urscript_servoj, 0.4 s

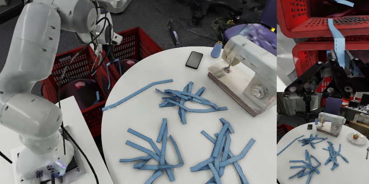R joints 38 47 9 -99 -15 145 58, 452 479 6, 2 -2 -100, 2 100 -2, 20. Camera 144 -432 843, 31 55 -77, 87 -49 0
servoj([0.6710, 0.8267, 0.1503, -1.7231, -0.2681, 2.5366, 1.0082])
rq_move(197)

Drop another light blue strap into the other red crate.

servoj([0.6232, 0.6681, 0.2143, -1.6181, -0.1880, 2.2644, 0.9140])
rq_move(255)
